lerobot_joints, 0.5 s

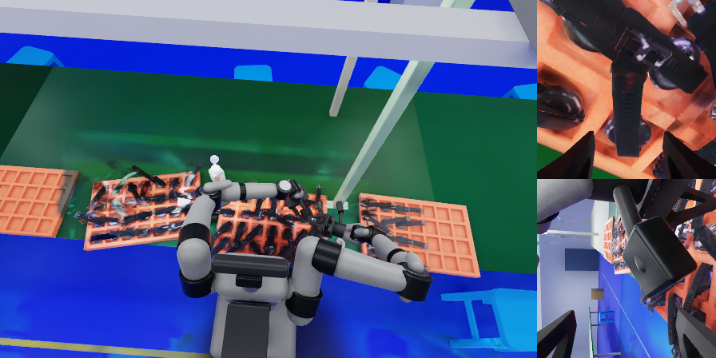R joints -39 100 -72 -117 106 28 -56, 278 -199 192, 30 93 -22, 7 -25 -97, 66. L joints -58 2 -80 -83 -28 17 -76, 391 -132 80, -1 1 -100, -55 84 1, 45. Camera -126 -37 1303, 46 2 -89, 9 -100 2
{"right_j1.pos": -39.0, "right_j2.pos": 100.4, "right_j3.pos": -72.5, "right_j4.pos": -117.0, "right_j5.pos": 106.1, "right_j6.pos": 28.2, "right_j7.pos": -56.0, "right_grip.pos": 73, "left_j1.pos": -57.7, "left_j2.pos": 2.1, "left_j3.pos": -79.5, "left_j4.pos": -83.0, "left_j5.pos": -27.7, "left_j6.pos": 17.2, "left_j7.pos": -75.6, "left_grip.pos": 50}

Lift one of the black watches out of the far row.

{"right_j1.pos": -39.0, "right_j2.pos": 100.4, "right_j3.pos": -72.5, "right_j4.pos": -117.0, "right_j5.pos": 106.1, "right_j6.pos": 28.2, "right_j7.pos": -56.0, "right_grip.pos": 74, "left_j1.pos": -56.2, "left_j2.pos": 1.1, "left_j3.pos": -79.9, "left_j4.pos": -81.0, "left_j5.pos": -28.7, "left_j6.pos": 16.4, "left_j7.pos": -74.6, "left_grip.pos": 51}
